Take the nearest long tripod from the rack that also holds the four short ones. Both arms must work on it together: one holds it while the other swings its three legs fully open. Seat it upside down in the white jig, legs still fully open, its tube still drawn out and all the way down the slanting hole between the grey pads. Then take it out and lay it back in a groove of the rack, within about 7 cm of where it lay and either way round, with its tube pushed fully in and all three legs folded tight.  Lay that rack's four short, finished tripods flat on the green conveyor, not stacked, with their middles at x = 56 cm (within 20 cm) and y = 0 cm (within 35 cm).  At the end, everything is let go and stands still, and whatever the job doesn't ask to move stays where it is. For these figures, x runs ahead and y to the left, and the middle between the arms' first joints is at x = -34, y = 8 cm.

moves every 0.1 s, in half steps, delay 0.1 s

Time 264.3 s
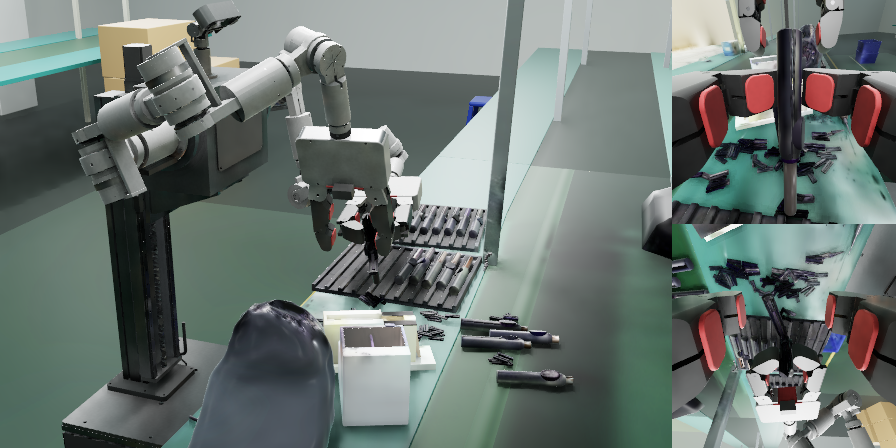C520 R505656650512593535404501529106e433572581 L515664677479515403403512523002e484675816

hold
L502496510
L504494522500502500498
L506496528501504502498
L504496528
L503494526
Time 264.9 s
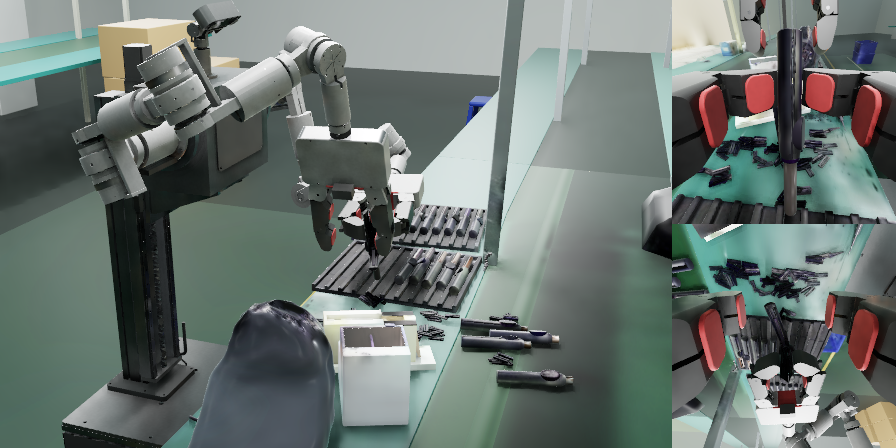C520 R505656650512593535404501529106e433572581 L515663682477515404404511525002e486674819

L505496526498502501498
L506498528
L504498528
L504498528500502500498
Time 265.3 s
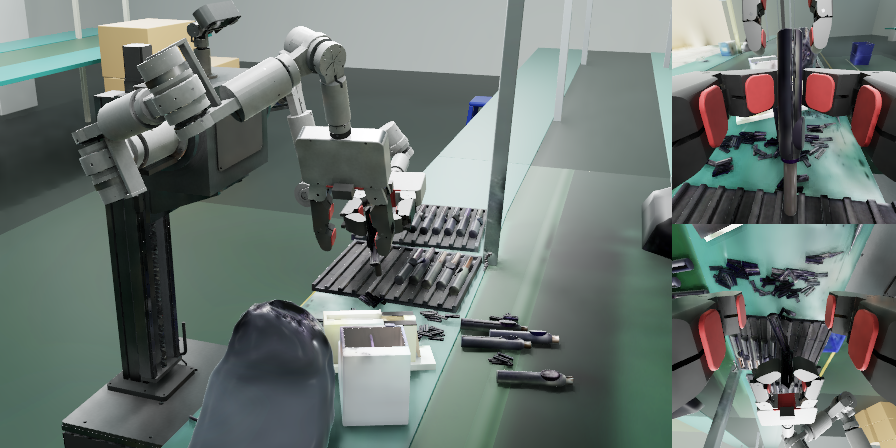C520 R505656650512593535404501529106e433572581 L516663687476515404404510526002e487674822

L504498528
L504498528501502502498
L504500522
L504500522
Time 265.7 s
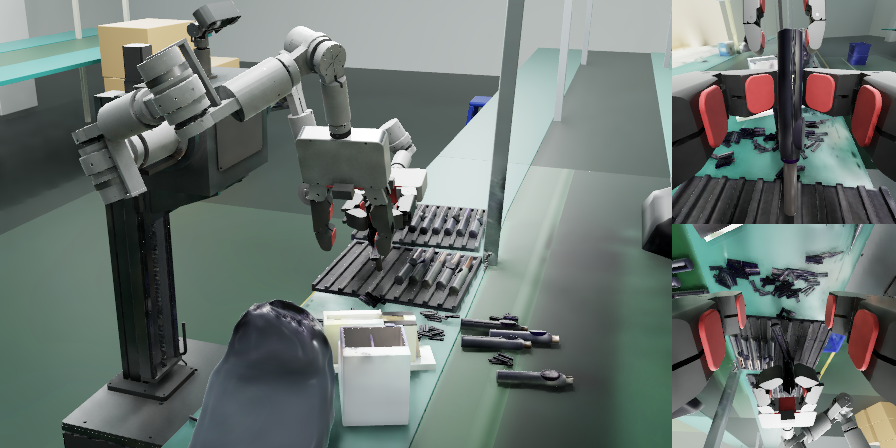C520 R505656650512593535404501529106e433572581 L517662693475514404404510527002e488673825

L505500526
L506500528498502501498
L504500528
L504500528
